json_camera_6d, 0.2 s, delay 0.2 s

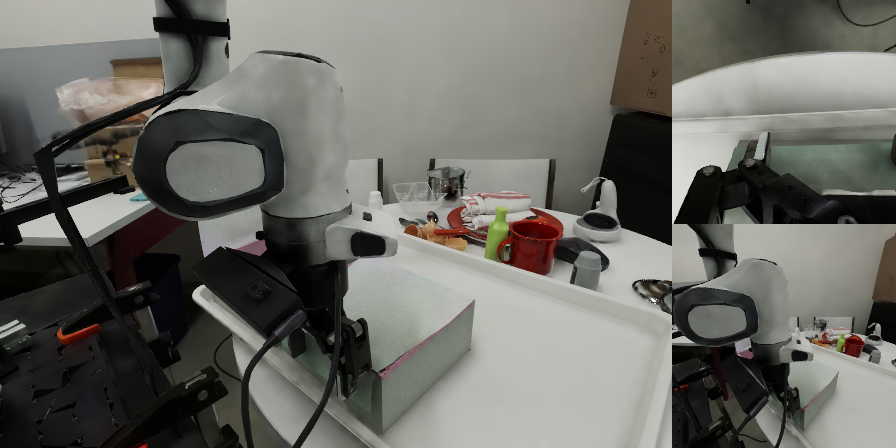R -18 177 436, 4 93 37, -66 -25 71, 82. Camera 390, -6 -92 -39
{"arm": {"position": [-0.018, 0.177, 0.436], "rotation": [-0.751, 0.276, -0.600, -0.658, -0.254, 0.709], "gripper": 0.082}}

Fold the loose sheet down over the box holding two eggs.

{"arm": {"position": [-0.022, 0.173, 0.439], "rotation": [-0.738, 0.297, -0.605, -0.672, -0.256, 0.695], "gripper": 0.083}}
